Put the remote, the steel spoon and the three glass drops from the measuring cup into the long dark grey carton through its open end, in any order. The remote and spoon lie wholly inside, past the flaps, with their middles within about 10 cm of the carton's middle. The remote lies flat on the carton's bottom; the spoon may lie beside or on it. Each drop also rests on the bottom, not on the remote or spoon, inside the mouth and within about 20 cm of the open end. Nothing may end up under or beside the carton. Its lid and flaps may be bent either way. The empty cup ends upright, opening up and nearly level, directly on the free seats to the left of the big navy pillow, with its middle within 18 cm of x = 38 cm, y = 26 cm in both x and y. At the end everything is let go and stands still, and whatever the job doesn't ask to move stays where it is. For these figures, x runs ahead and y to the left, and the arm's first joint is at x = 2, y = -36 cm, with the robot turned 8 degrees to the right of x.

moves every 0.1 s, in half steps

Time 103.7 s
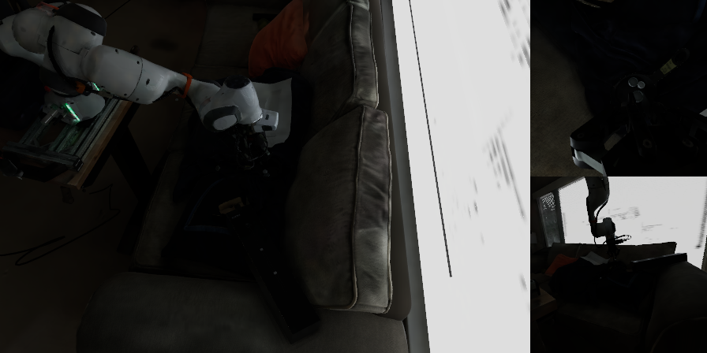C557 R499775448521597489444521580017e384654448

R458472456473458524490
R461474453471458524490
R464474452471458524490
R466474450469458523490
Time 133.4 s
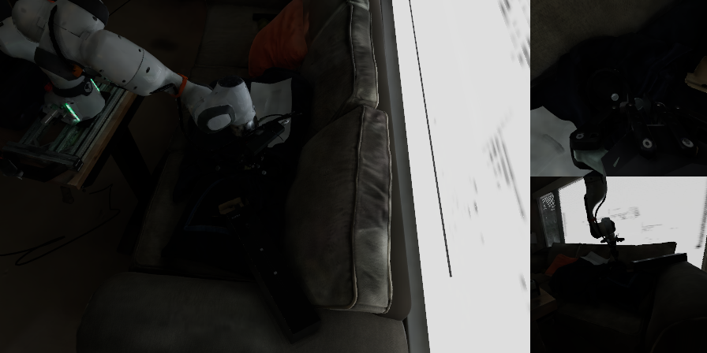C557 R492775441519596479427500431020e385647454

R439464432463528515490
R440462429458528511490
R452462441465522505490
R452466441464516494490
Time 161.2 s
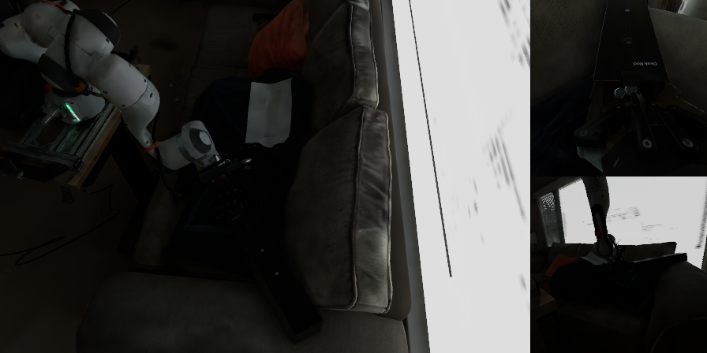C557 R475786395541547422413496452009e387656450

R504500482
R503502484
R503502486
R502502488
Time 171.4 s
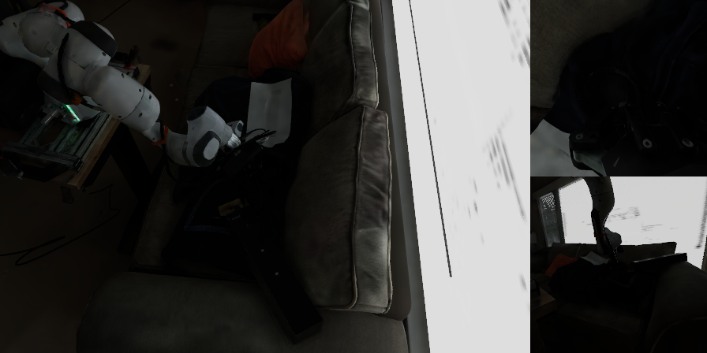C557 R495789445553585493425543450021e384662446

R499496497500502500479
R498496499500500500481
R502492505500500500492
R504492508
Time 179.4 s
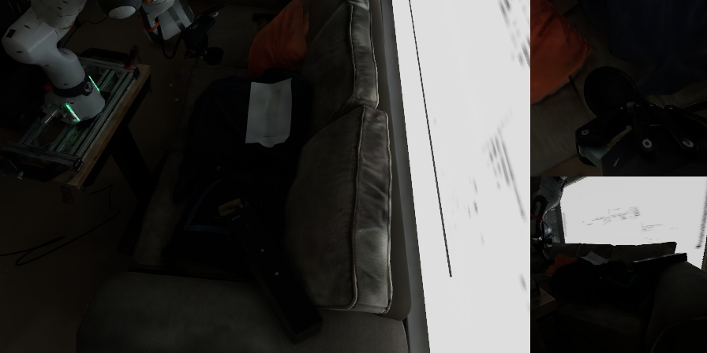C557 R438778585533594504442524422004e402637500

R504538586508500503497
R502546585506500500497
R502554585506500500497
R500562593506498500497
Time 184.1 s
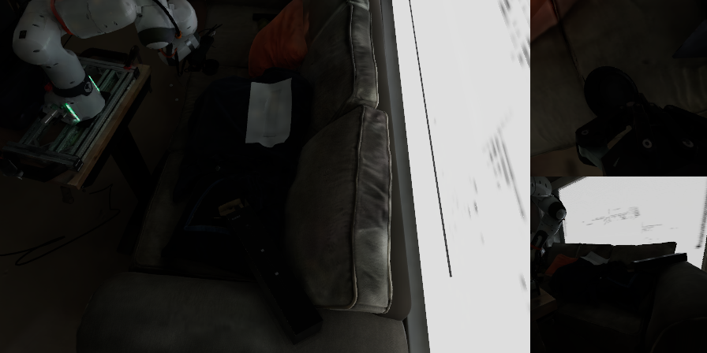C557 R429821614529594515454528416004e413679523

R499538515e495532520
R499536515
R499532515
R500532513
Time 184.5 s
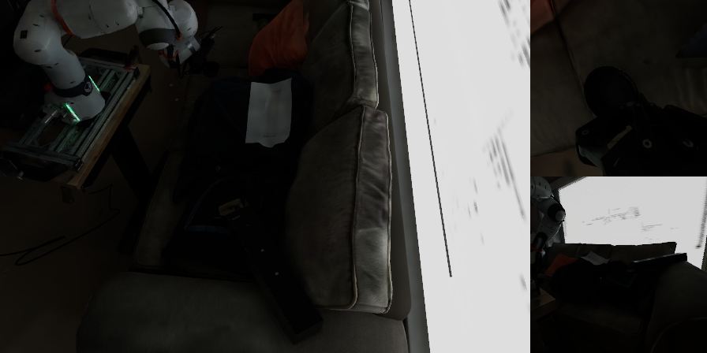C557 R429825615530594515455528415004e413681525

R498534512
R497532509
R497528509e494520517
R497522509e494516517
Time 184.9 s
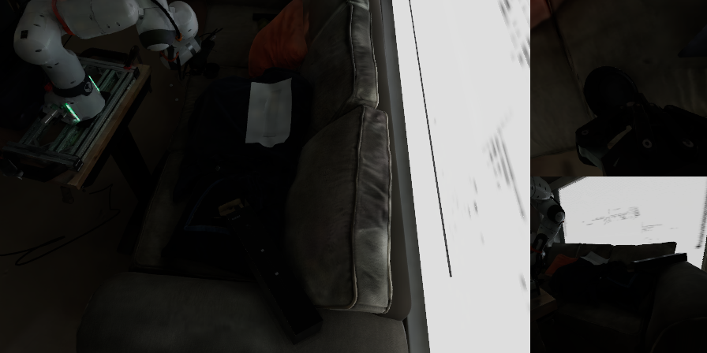C557 R429827615529594515456527415004e412683526

R498518512
R496514511
R497512509
R496512507
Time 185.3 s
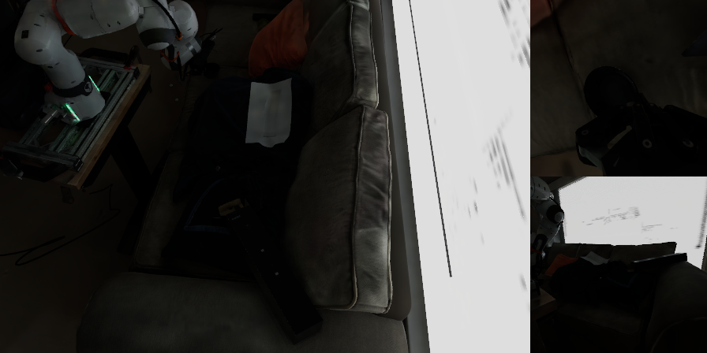C557 R429828616530594515456528415004e412684527

R497510503
R497508501
R498504499
hold
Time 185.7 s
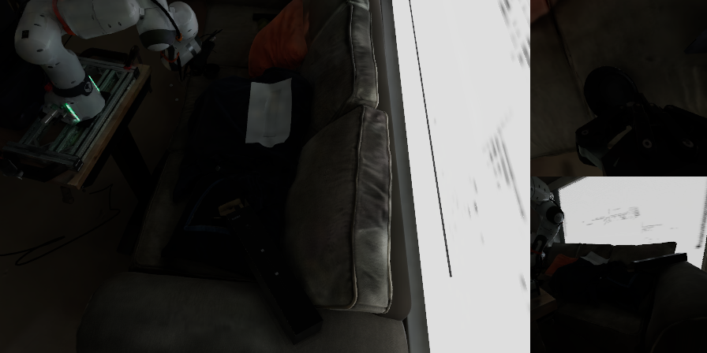C557 R429829616529594515456528415004e412685528

hold
R501496498499500502521
R498496499499498502521
R501496498499498502519
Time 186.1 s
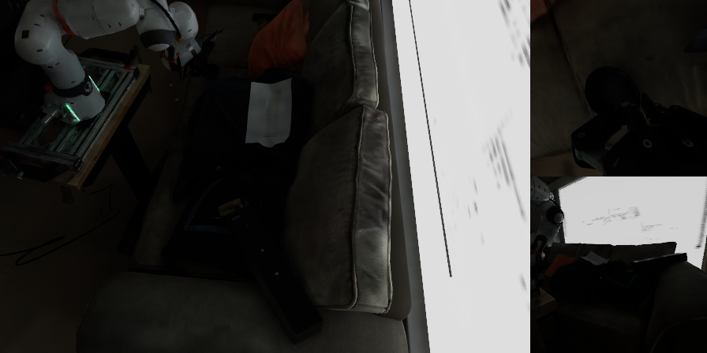C557 R429829616529595515455528415020e412685528

R501496498500498500509
R501496498
R499494496e499486508
R494474494e501466504
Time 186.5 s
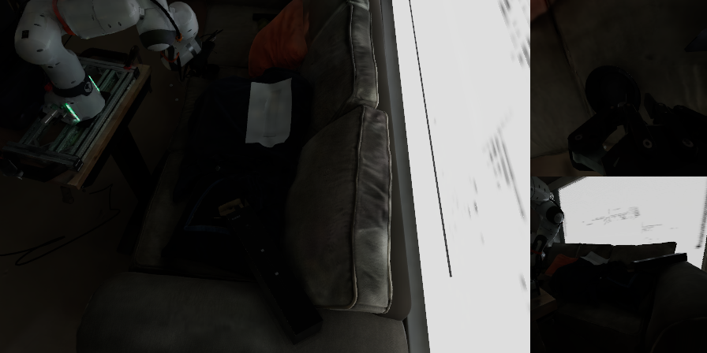C557 R429829616528595516455528415024e412684528

R489454490
R484432486
R481414483
R481388481
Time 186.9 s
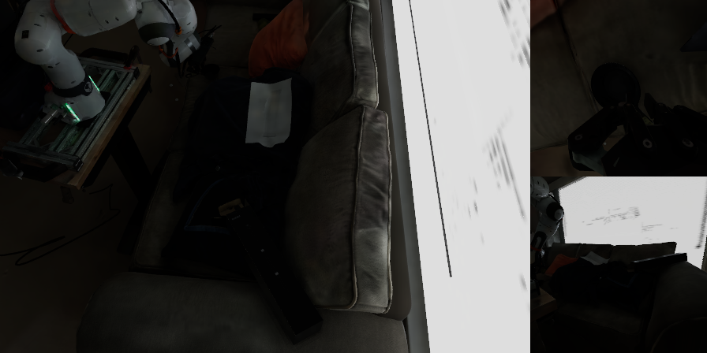C557 R427822617528595517456528414024e412678527

R482368479
R483354475
R484348471
R487388470
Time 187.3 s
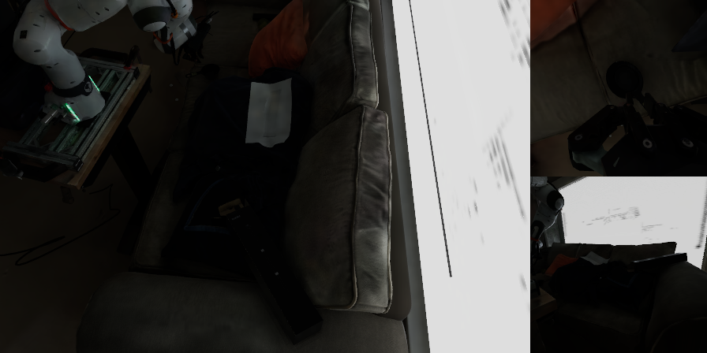C557 R426804617527595518455529416024e411663524

R490430469495500496500
R491468471494498498500
R491488478
R493494483
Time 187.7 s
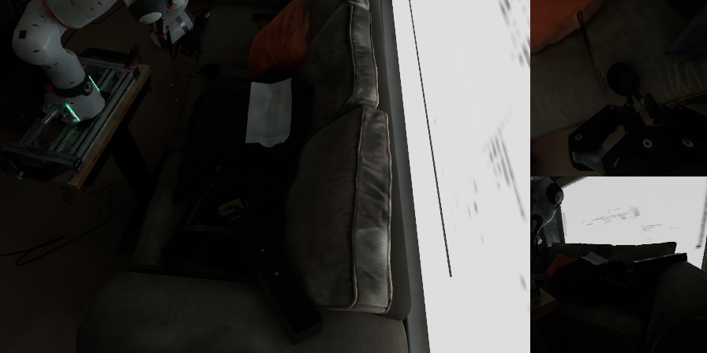C557 R425798615528595517456528415024e409656523

R496494486
R499492489
R502490494
R503492499
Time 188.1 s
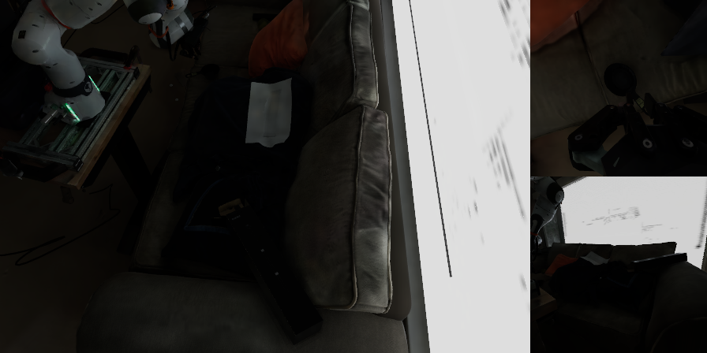C557 R425798614527595516456527415024e409656522

R502494501
hold
hold
hold
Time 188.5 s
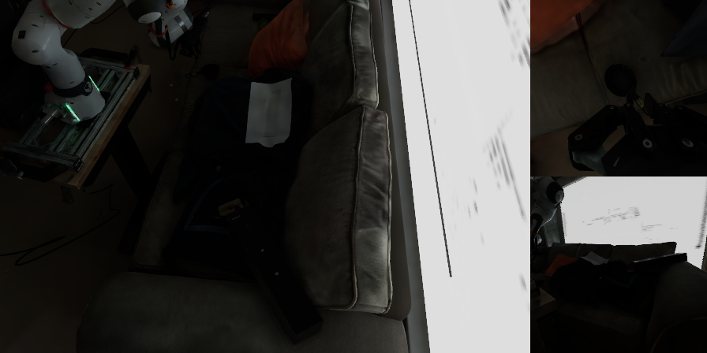C557 R425797613528595516456527415024e409655522

hold
hold
hold
hold
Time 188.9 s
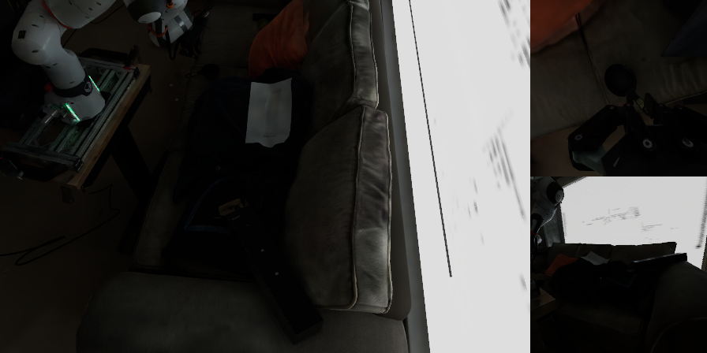C557 R425797613528595516456527415024e409655522

hold
hold
hold
hold
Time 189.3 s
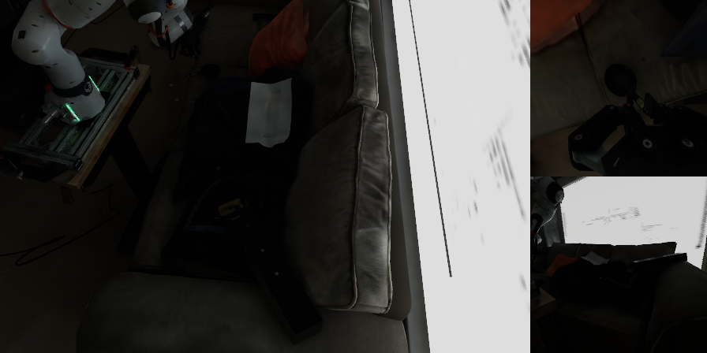C557 R425797613528595516456527415024e409655522

hold
hold
hold
hold
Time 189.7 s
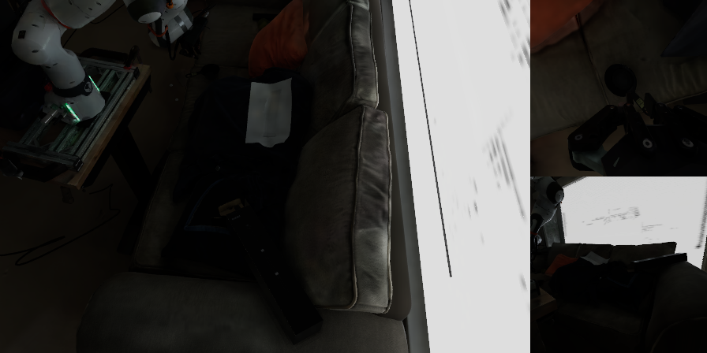C557 R425797613528595516456527415024e409655522

done
